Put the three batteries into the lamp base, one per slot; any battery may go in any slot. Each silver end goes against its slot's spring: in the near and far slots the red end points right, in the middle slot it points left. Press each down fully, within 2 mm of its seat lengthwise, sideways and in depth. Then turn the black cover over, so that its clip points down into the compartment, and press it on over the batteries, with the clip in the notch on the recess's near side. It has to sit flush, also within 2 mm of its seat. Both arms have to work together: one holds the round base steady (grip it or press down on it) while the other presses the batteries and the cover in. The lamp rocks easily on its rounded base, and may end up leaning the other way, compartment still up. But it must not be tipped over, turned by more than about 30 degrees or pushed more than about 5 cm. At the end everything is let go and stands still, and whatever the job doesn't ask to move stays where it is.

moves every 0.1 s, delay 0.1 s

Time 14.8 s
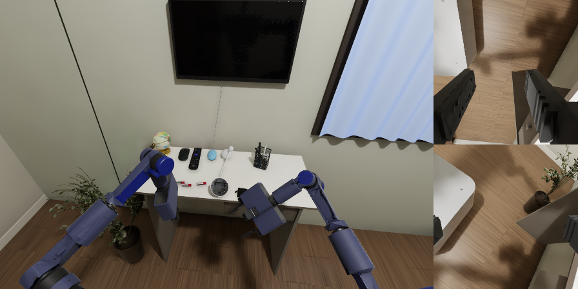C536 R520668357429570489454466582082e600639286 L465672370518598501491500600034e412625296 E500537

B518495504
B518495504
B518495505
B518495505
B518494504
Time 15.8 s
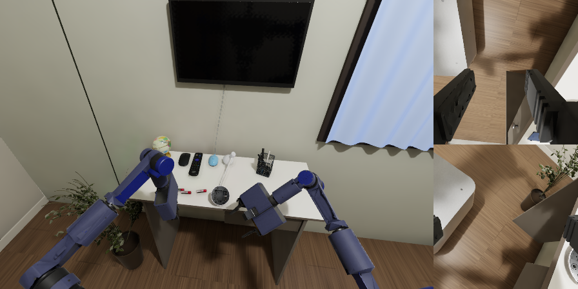C536 R515668361429570489454466582082e594639289 L459672374518598501491500600034e406625300 E500537

B518495505
B518494505
B518494504
B518494504
B518495504
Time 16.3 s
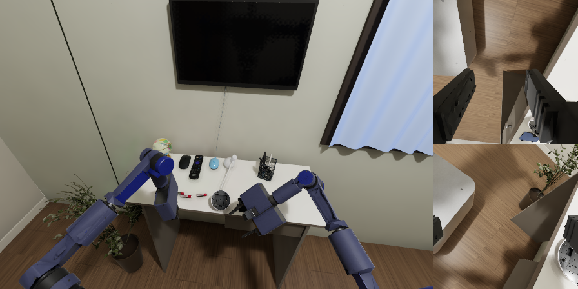C537 R517670356429570490455466583082e596641283 L462674370518598501493500600034e408627296 E500537

B518495504
B518495504
B518494504
B518494505
B518494505
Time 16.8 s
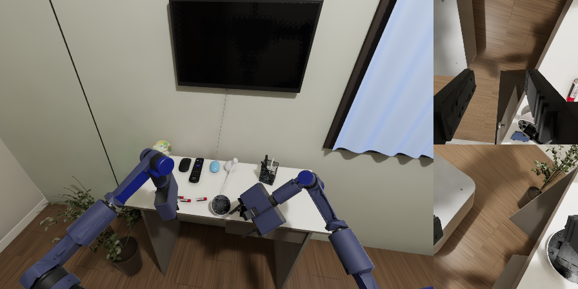C537 R521669357430570489453466582082e601640286 L465673370518598502490500599034e413626295 E500537

B518495505
B518495504
B518495504
B518495504
B518494504
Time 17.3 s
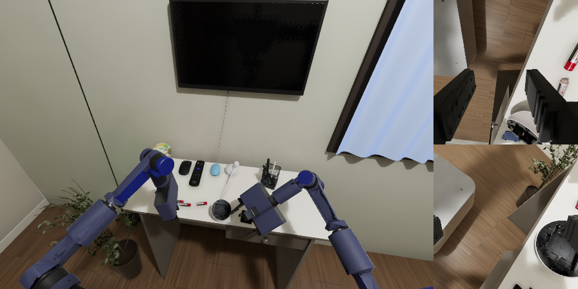C537 R516667351429570490455466583082e595638280 L460671365518598501492500600034e407624291 E500537

B518494504
B518494504
B518495504
B518495504
B518495505
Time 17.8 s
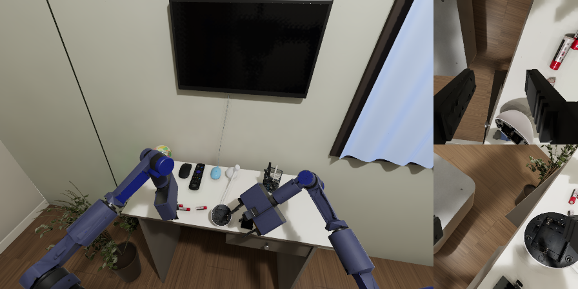C537 R516669357429570490455466583082e595640285 L460673371518598501492500600034e407626297 E500537

B518494505
B518494504
B518494504
B518495504
B518495504
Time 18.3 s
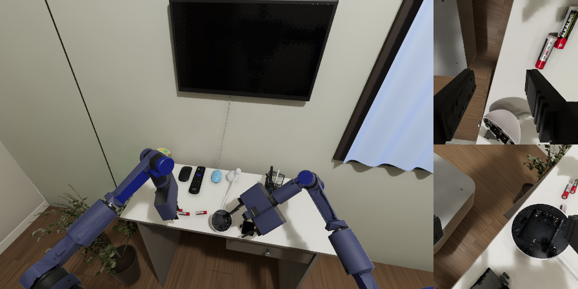C537 R518671355430570489454466582082e598642283 L462675368518598501491500600034e409628293 E500537

B518495504
B518495505
B518494505
B518494504
B518494504
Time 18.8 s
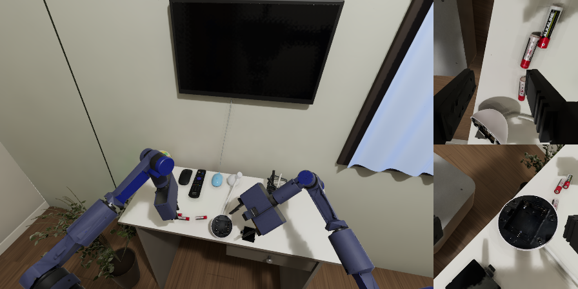C537 R518669357429570489454466582082e598640286 L463673370518598501491500600034e410626296 E500537

B518495504
B518495504
B518495505
B518495505
B518494504
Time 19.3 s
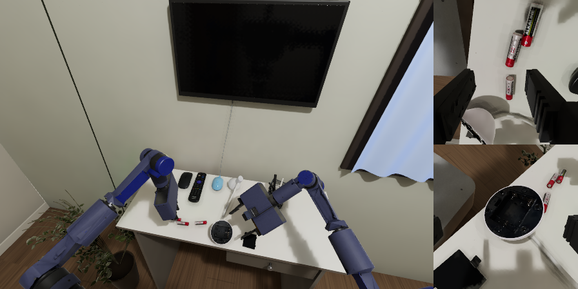C537 R519669355429570490455466583082e598640284 L463673369518598501492500600034e410626295 E500537

B518494504
B513495503
B509497502
hold
hold
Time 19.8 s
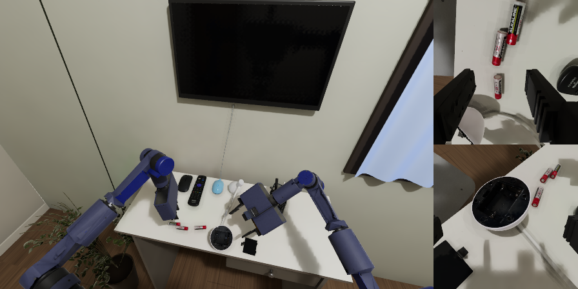C537 R518666356429570490455466583082e597636283 L462669370518598501492500600034e409622296 E500537

hold
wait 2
R499504500499499503500e499501499
R496512500497498509500e495502497
R493521499496497516500e491504495
R491525499496499522500e488504494
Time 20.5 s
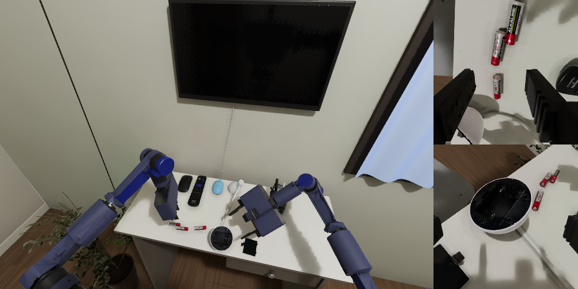C537 R517669355423563486456464582082e595637283 L462669369518598501492500600034e409622296 E500537

R491525499496502522500e488504493
R493522499497503519500e490503495
R496513499498503512500e493502497
R498504500499502504500e497501498
hold
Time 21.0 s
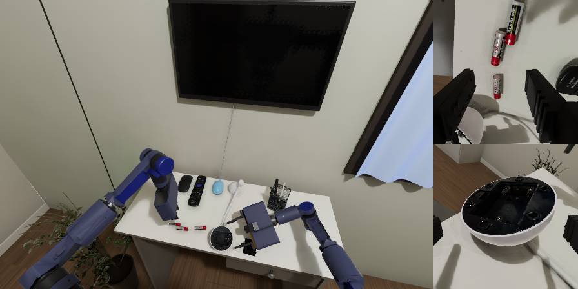C537 R514680354408535486470457585082e591639280 L462669369518598501492500600034e409622296 E500537

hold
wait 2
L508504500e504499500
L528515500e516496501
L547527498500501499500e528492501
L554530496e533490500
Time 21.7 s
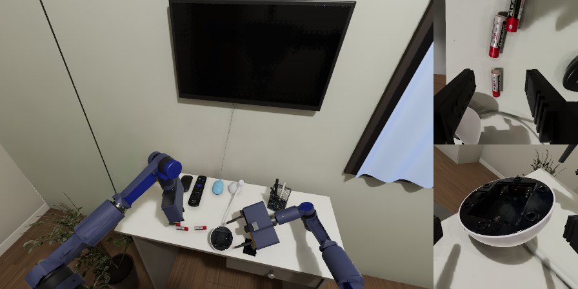C537 R514680354407535486471457585082e591639280 L470675370518598501492500600034e413621296 E500537

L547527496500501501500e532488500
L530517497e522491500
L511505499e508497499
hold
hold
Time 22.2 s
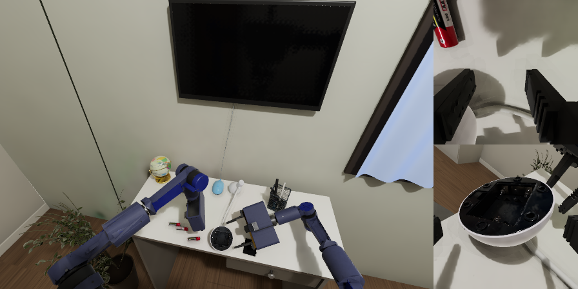C537 R514680354407535486471457585082e591639280 L487684368518598501494501600034e424617296 E500537

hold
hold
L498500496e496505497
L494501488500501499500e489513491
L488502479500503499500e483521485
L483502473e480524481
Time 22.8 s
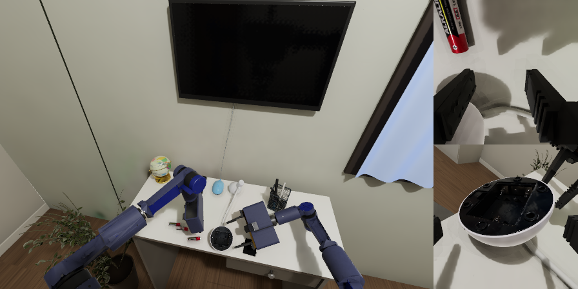C537 R514680354407535486471457585082e591639280 L485684365518598501495500600034e422620294 E500537

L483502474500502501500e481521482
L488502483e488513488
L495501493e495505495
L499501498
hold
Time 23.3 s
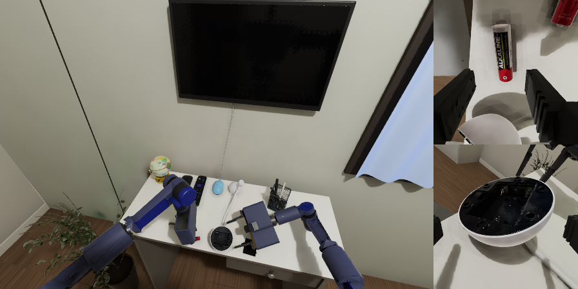C537 R513680354407535486471457585082e590639280 L480684356517598500498500600034e415628288 E500537

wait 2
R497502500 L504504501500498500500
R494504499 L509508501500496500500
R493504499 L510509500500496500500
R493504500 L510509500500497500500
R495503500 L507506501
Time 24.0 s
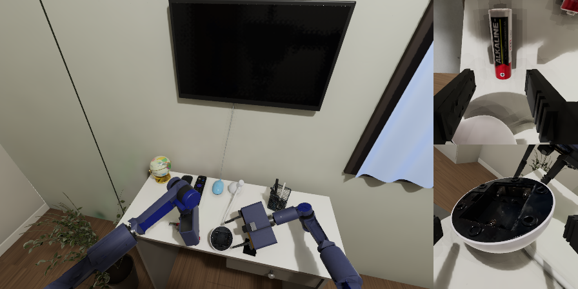C537 R511681355407535487471456585082e589638280 L483687357517598501492500600034e417628287 E500537

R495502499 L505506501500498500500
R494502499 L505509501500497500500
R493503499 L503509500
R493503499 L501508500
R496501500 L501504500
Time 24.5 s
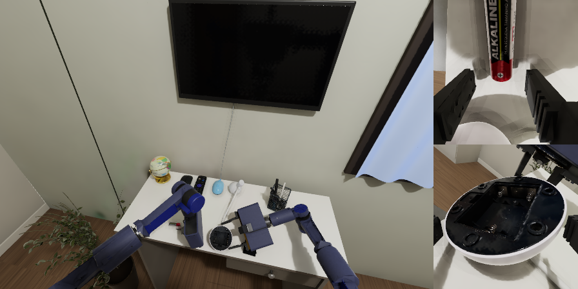C537 R508682355407535487471456585082e588638280 L485691357517598502489500599034e420628287 E500537

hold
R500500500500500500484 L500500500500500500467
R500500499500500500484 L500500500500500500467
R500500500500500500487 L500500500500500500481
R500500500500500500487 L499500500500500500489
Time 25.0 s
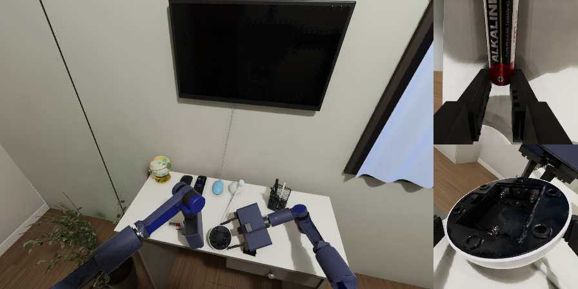C537 R508682355407535487471456585080e587638280 L485692357517598502489500599013e420628286 E500537

R500500500500500500487 L500500500500500500489
L500500500500500500489
R500501499 L499496500502502499490
L499493500504504498490
R500500499 L499493501505504499490
L499494501504503499490
R500501498 L499494500504503499490
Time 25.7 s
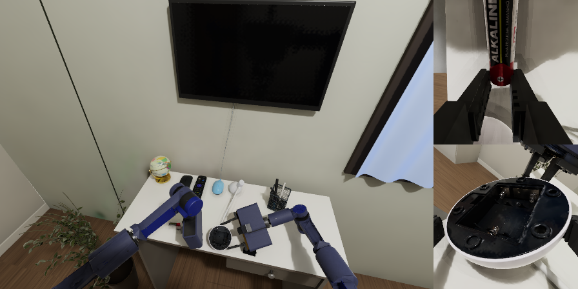C537 R507682354407534487472456585080e587638280 L485689357519598506494495600013e417630285 E500537

L498495500503503499490
L499496500502503499490
L500496501503502499490
L500497500503502499490
L499497500502502500490
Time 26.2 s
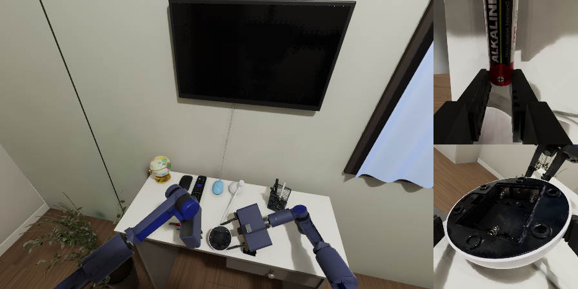C537 R507682354407534487472456585080e587638280 L485687357522597511499489599013e415632283 E500537

L499497500502502500490
L500496500502502499490
L500497500502502499490
L500496501503502499490
L500496500503502499490
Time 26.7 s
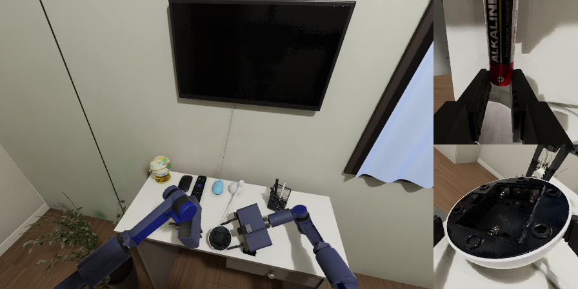C537 R507682354407534487472456585080e587638280 L485685358523596514502485599013e413633282 E500537

L499497500
L499497500502502500490
L500496500503502500490
L500497500502502499490
hold
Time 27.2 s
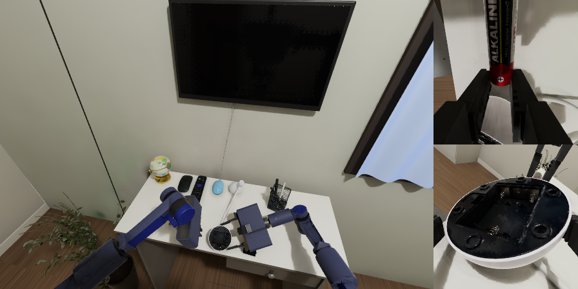C537 R507682354407534487472456585080e587638280 L485683358524595518506480598013e411634281 E500537

hold
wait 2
L512485493502502500490e505500499
L534456478507507498490e512500496
L537452474508509497490e512501495
L517478486504504499490e506500497
